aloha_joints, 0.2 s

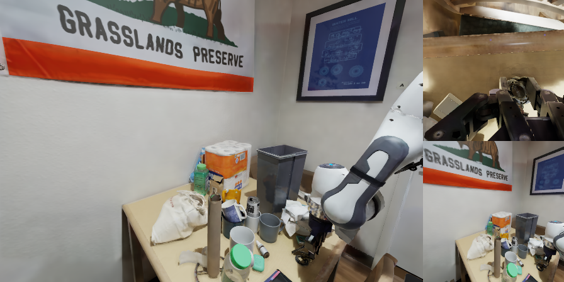R joints -6 13 -3 -151 1 164 -9, 419 -66 53, 0 0 -100, 4 100 0, 27. Camera 251 565 589, 76 -60 -23, -61 -79 2
[-0.099, 0.220, -0.054, -2.638, 0.016, 2.856, -0.150, 0.31]

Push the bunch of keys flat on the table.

[-0.111, 0.228, -0.053, -2.639, 0.020, 2.863, -0.171, 0.00]
